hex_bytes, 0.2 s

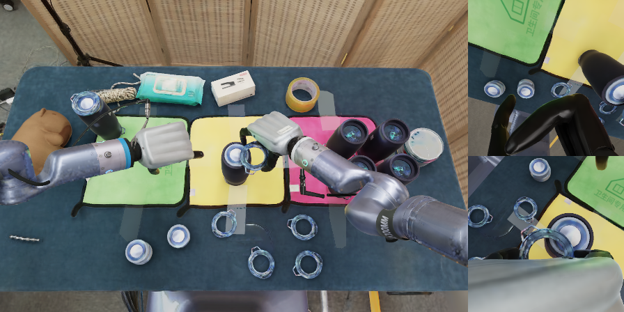R 51 661 251, -37 89 -27, -58 1 82, 68, tips -10 88 128, -20 143 143, -27 81 91, -40 84 74, -56 80 64. L -129 644 228, 7 98 -20, 93 0 37, 86, tips 21 76 136, 33 148 144, 34 79 85, 49 83 74, 61 81 59. Camera 865, 0 94 35, 100 0 0

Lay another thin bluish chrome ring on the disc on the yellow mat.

89D8FB86E8017DD81875080080080080080080080080080080080080080080080080080080080080080013E800800800800800800800800800800800800800800800
